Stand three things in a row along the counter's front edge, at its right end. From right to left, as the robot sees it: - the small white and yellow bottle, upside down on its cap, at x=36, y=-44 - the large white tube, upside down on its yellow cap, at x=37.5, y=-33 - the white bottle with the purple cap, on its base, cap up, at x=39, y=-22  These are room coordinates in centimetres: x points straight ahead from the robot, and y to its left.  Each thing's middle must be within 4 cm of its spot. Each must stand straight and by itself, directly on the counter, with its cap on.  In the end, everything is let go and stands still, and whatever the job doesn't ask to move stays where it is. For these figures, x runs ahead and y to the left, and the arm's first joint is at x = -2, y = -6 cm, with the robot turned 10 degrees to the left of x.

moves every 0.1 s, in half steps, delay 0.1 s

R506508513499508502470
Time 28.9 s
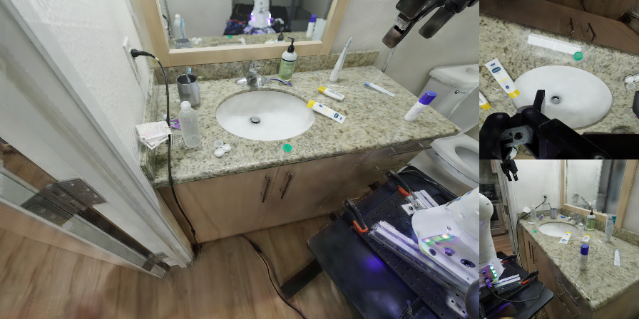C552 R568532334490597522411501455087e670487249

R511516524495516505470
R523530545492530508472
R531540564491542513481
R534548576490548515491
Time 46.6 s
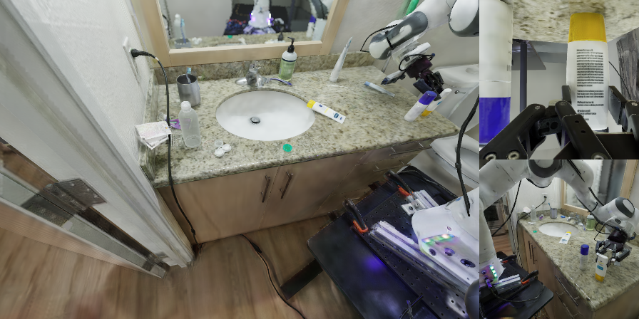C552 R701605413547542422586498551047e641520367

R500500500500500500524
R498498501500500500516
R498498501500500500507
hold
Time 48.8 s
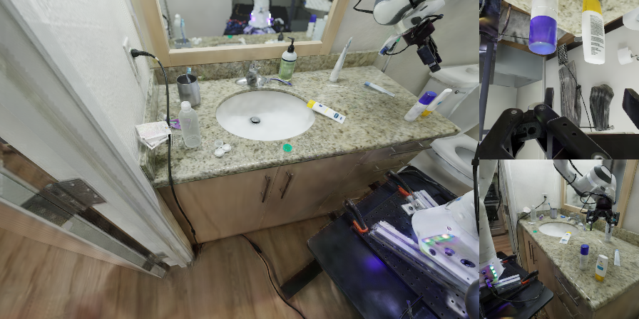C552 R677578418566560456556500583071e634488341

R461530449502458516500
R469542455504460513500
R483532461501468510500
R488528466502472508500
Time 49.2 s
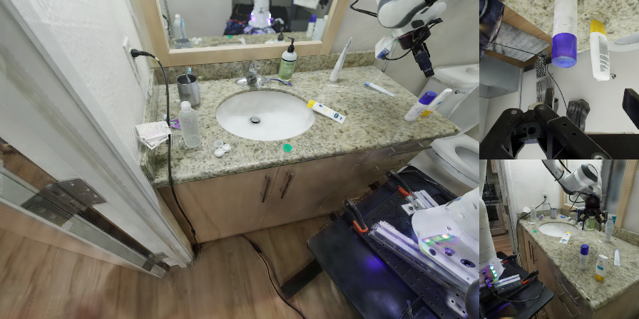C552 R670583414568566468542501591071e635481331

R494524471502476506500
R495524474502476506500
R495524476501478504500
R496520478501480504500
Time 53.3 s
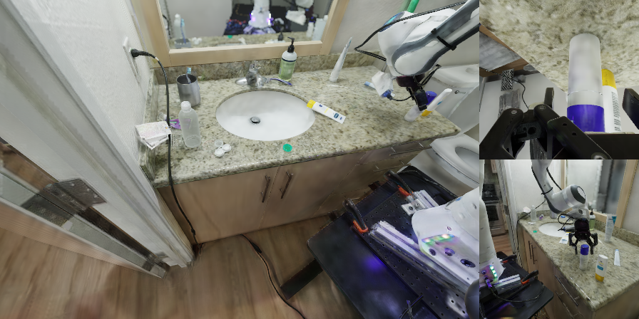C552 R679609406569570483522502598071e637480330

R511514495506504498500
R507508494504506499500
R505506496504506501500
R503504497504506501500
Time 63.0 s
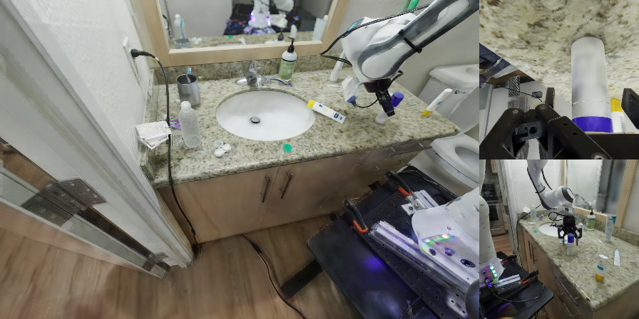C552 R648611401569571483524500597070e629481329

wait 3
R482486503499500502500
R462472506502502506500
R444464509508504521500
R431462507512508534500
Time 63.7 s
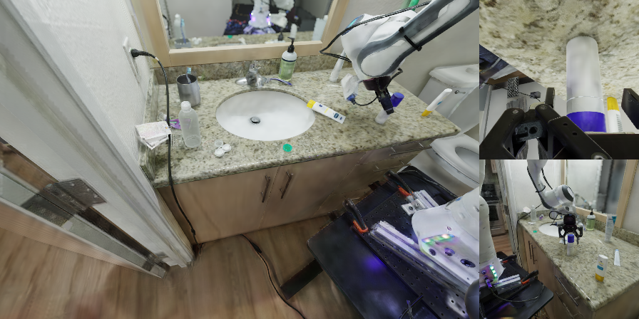C552 R646610402568572485524498597070e630480328

R428464504514510544500
R428470504519510551500
R429480499520510555500
R430486495520510555500
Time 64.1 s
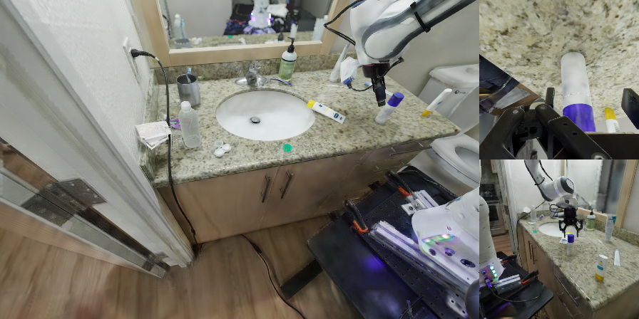C552 R636604406553584488530494595070e633477322

R429494493520508555500
R427498493520508555500
R427502493520508555500
R427506493520508555500
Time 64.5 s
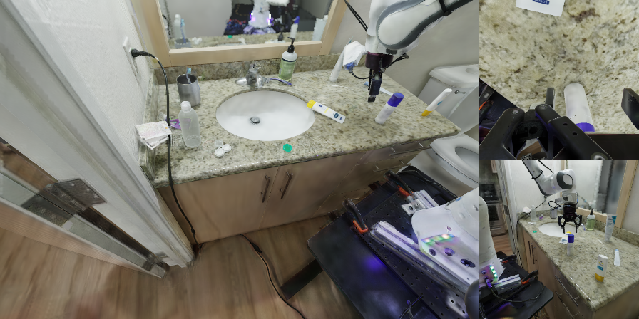C552 R624602408527596497538492592070e638474314

R428510495522508554500
R431514497522508554500
R435518498522510554500
R440522500523510552500
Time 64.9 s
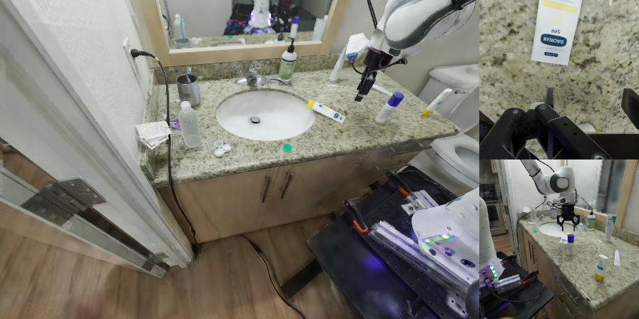C552 R614603409503600506544493589070e640472311

R444526501522510550500
R444528501524510547500
R460522499517506532500
R467526501516506529500
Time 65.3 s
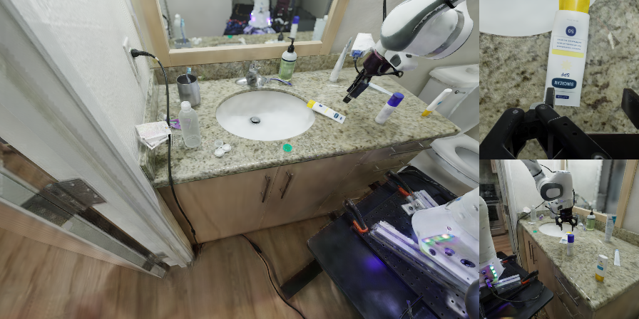C552 R604606410475595518551497586070e640472310

R468530505514506527500
R469532507514506527500
R479530508511504516500
R483526513510504512500
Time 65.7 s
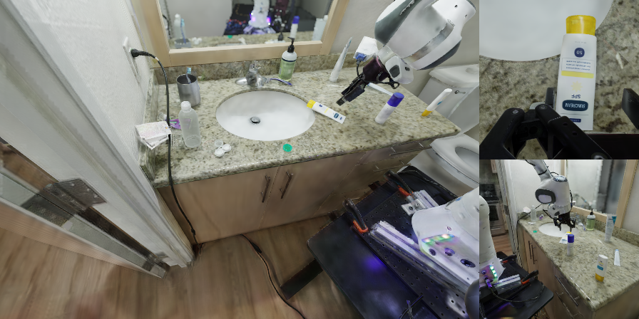C552 R600608410464590524554499584070e638473311

R482522516510504512500
R480522516510504512500
R482522516510504512500
R483524515508504512500
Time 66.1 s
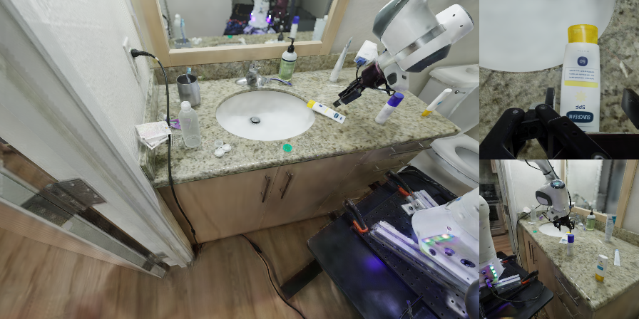C552 R597610410458586529556500583070e636474314

R481524514508504512500
R485520513505502511500
R489516512504502507500
R493514510
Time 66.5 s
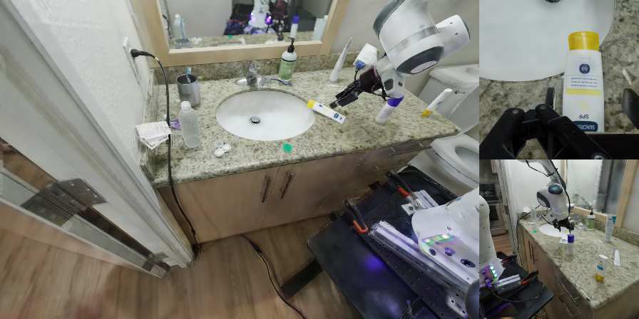C552 R595611411454582533557500582070e635475316

R496510509
R496510507
R498510507
R500510506
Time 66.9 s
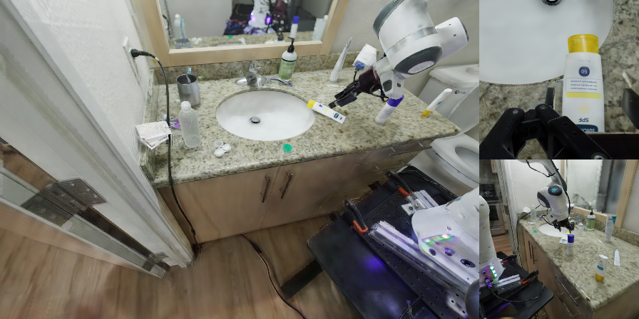C552 R595612412453581534558500582070e634475317

R501508504
R501506504
hold
hold
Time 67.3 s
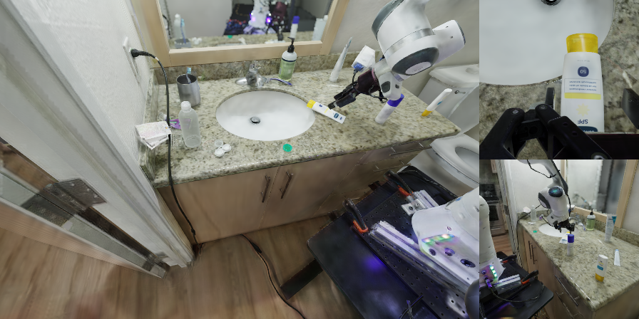C552 R595613412453581533558500582070e633475318

hold
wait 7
R490514503
R484526509498502501500
R481536514
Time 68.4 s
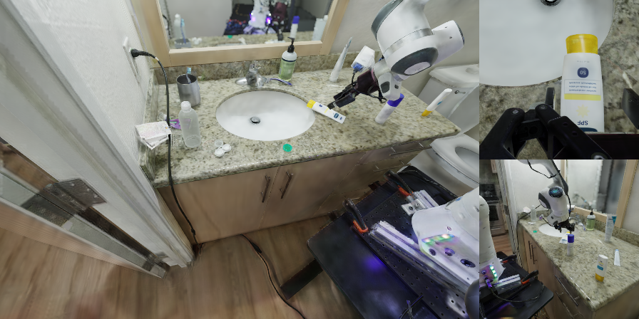C552 R594613412452581534558500581070e633476319

R485534515
R486536516
R488534516
R487530514
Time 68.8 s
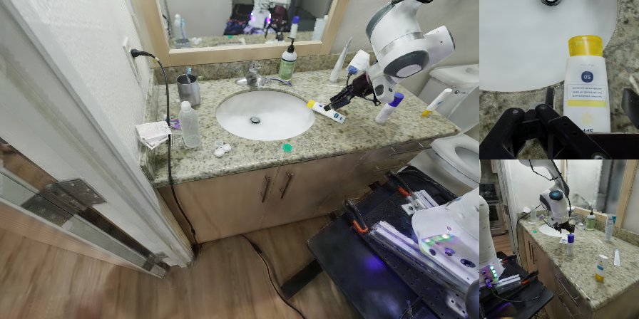C552 R592617413452581533558501581070e631477322

R487528514
R489528513
R489526512
R489526512
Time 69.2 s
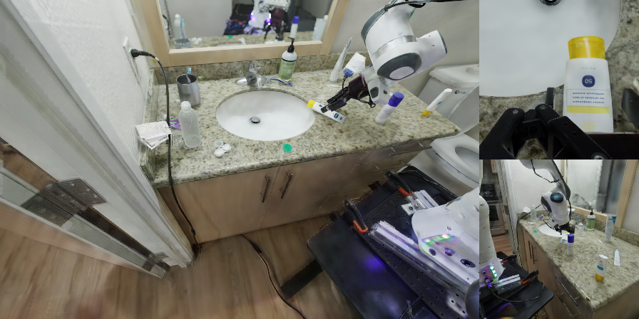C552 R590620415452581534559501581070e629479325

R490522509
R494518508
R495514505
R497510503
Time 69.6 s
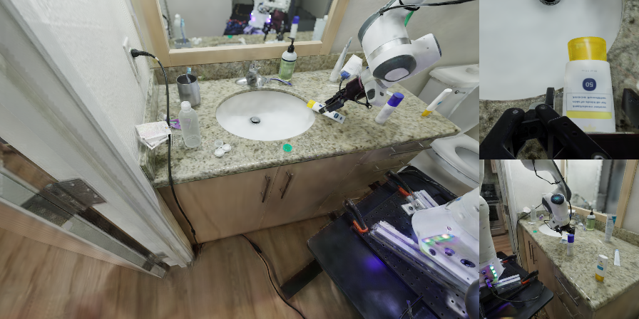C552 R590621416452581533559501581070e628480327

R497508503
R497508503
R498508501
R498506501
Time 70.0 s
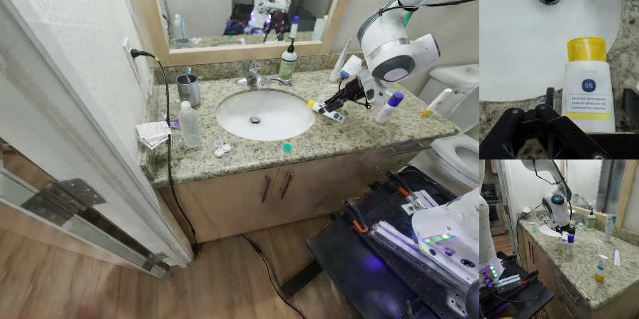C552 R589622416452581533558501581070e628481328

R500504500
hold
hold
R504498501
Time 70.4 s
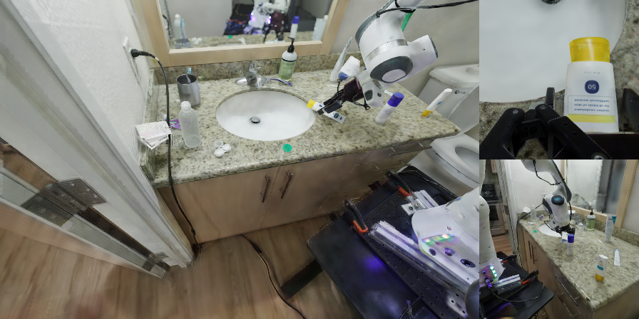C552 R589623416452581533558501581070e627481328

R504498501
hold
hold
hold
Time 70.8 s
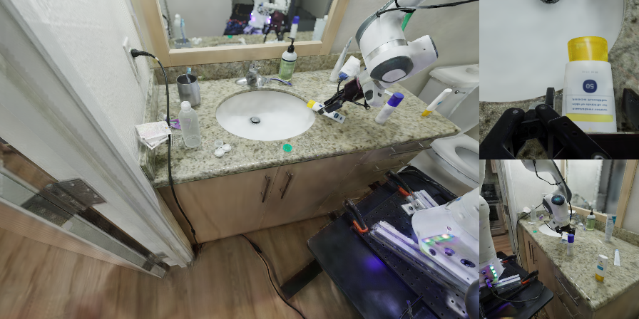C552 R589623416452581533558501581070e627481328

hold
R500498500501502498460
R500498500501502498460
R500498500499500498460
R500498500500500500460
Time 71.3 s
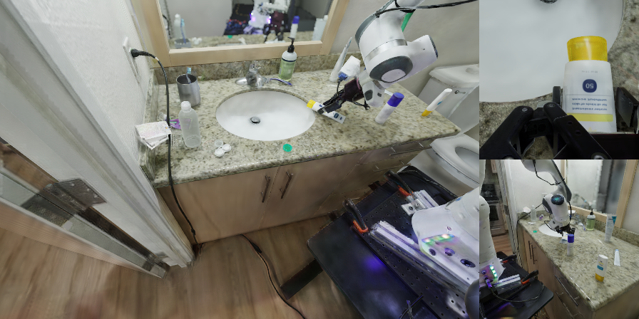C552 R589623416453582534559500581049e627481328

R502498499500500500460
R502500499500500500460
R502500499500500500460
R502500499500500500460
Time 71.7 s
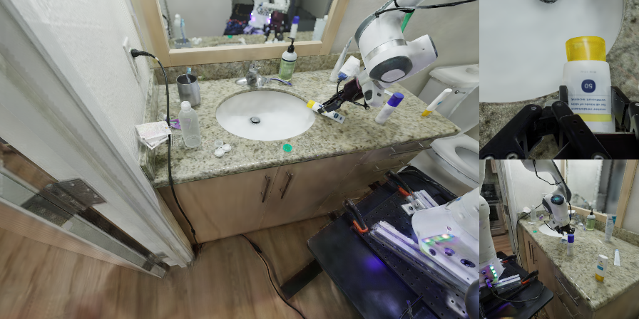C552 R589623416453582534559500581046e627481328

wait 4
R507474496
R515450494
R530418489490502501490
R529418484488504501490
R539402476480506504490
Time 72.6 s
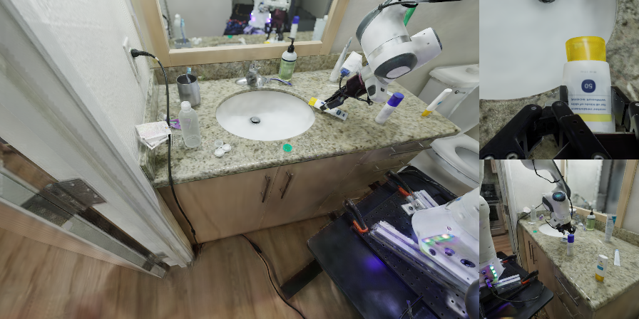C552 R592617418455584532558500581046e630479324

R531422468482506503490
R536422465472508504490
R531440464472506504490
R544430465463508500490
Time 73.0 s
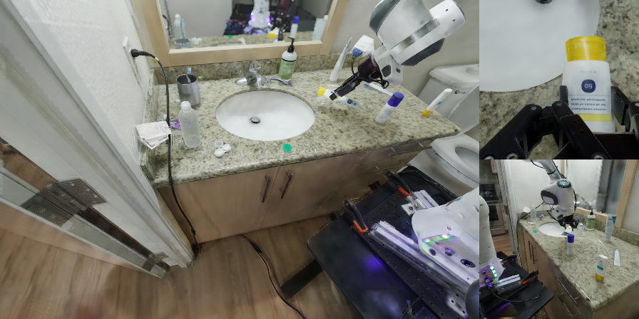C552 R597606417457586525560507580046e637474316

R561420466455510496490
R576406466448512492490
R588398473444514487490
R595398482445514482490
